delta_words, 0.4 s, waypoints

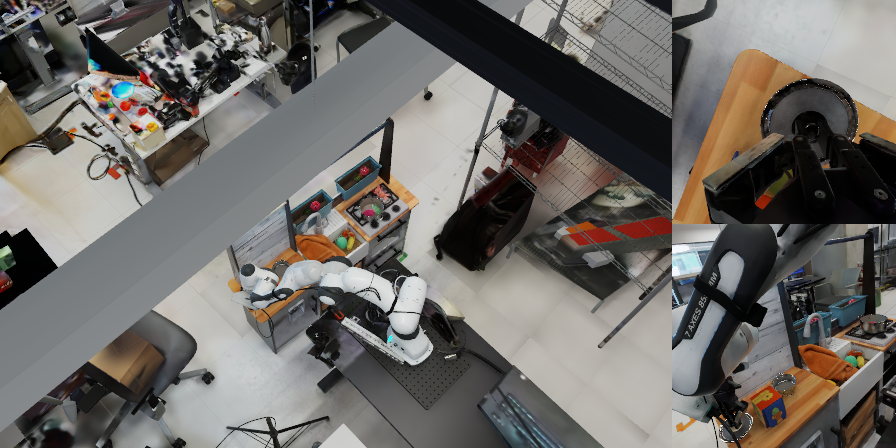R -384 2929 1304, -2 100 1, -93 -2 38, 18. Camera 3153, 1 86 51, 100 -1 0

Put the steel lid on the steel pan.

R right 11 down 1 near 4 tipnear 1 tipright 1 close 18
